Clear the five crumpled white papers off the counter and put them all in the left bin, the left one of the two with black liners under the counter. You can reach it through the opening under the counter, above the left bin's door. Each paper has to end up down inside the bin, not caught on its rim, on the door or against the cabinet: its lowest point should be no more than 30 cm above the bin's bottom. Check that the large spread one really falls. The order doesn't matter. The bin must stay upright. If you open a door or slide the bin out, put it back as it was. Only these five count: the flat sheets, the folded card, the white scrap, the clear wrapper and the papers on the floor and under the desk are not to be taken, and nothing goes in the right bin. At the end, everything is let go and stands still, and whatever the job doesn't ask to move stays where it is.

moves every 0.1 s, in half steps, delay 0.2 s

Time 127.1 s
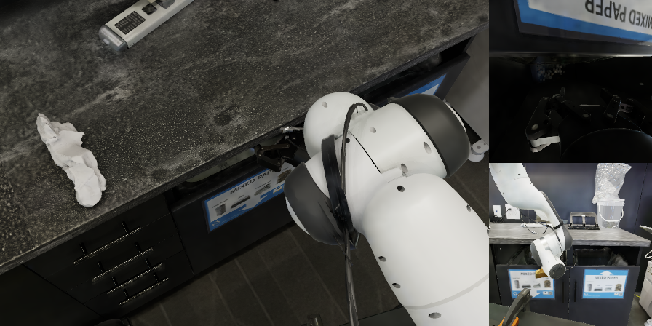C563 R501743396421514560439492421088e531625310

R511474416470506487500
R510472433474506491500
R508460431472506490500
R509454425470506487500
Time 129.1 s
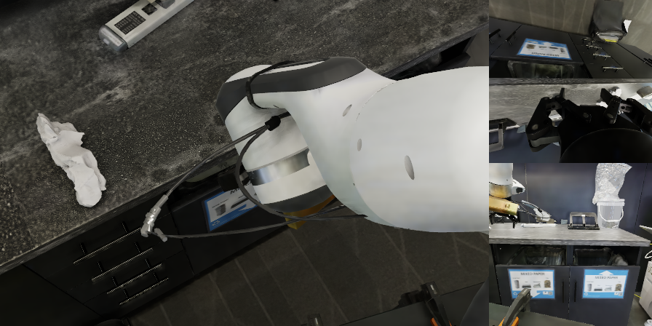C563 R490696346454584527427481435088e547559262

R458444465495512494500
R458452468496512496500
R458458468496512496500
R458466471497512497500
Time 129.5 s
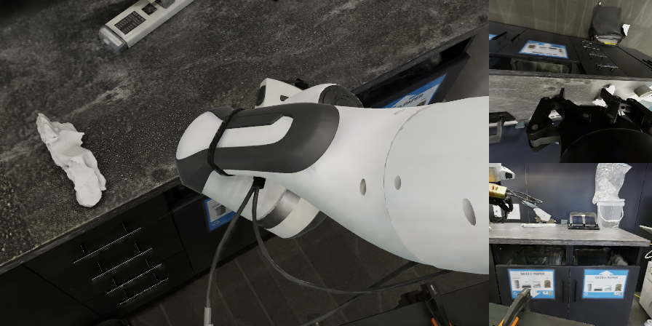C563 R484686343460587527425485436088e553556256

R459472472497512497500
R459478475499512499500
R461484481500512497500
R462490488500514497500
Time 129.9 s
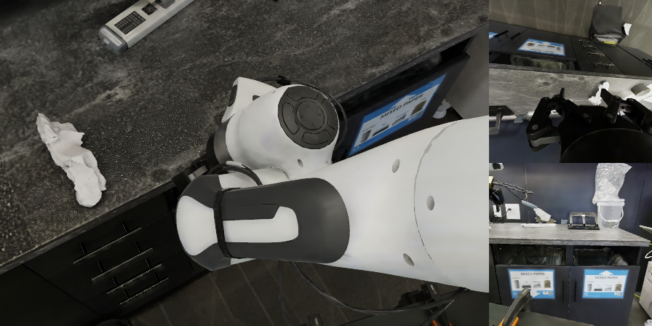C563 R476680339463588529424489436088e557555254

R462494494503516497500
R457500500503516497500
R453504507506516498500
R441514518507516499500
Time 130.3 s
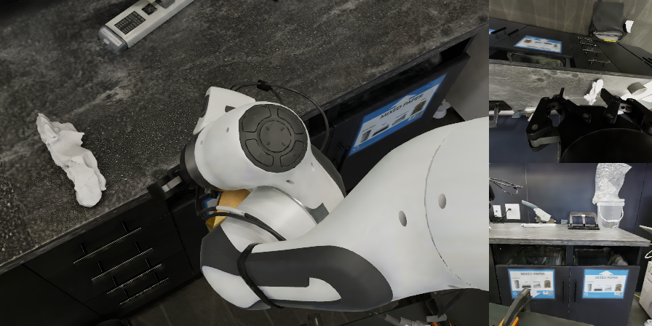C563 R468677334464587533423492436088e558555254

R435524526509518498500
R424538538511518498500
R415548546514518498500
R436544549511516498500
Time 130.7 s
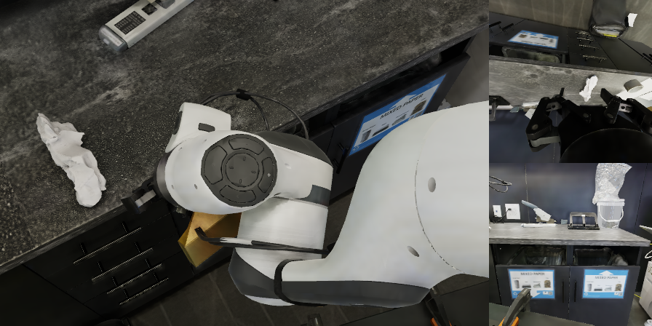C563 R459675330463585538423494437088e555556255

R432548556511516498500
R427550560516516499500
R433546560516516499500
R424550562518516502500
